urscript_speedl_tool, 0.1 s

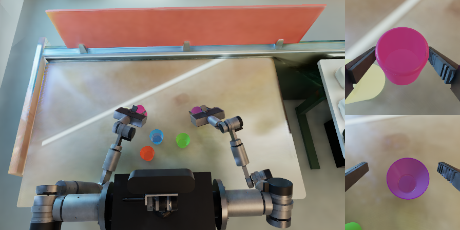R 160 1233 545, -26 75 61, 94 5 33, 92. L -181 1271 558, 23 75 62, 94 0 -35, 62. Camera 1367, 1 92 38, 100 -1 0

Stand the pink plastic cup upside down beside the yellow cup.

speedl(in_tool([-0.023, 0.008, 0.015, -0.03, -0.06, -0.07]), a=5) # right
rq_move(0) # right
speedl(in_tool([-0.033, -0.007, 0.021, 0.00, -0.05, 0.02]), a=5) # left
rq_move(113) # left
